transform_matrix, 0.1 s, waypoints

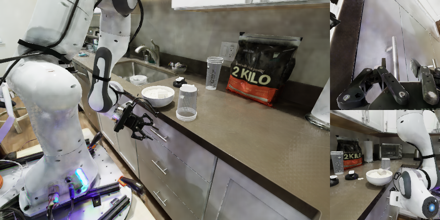R 360 31 -112, 54 -71 -45, -64 0 -77, 52. Camera -10 -486 380, 56 66 -49, 76 -64 1
matrix: -0.546 -0.644 0.536 0.360 -0.700 -0.002 -0.714 0.031 0.461 -0.765 -0.449 -0.112; gripper: 0.052

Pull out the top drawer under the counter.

matrix: -0.541 -0.643 0.542 0.372 -0.707 -0.001 -0.707 0.029 0.455 -0.766 -0.454 -0.118; gripper: 0.034
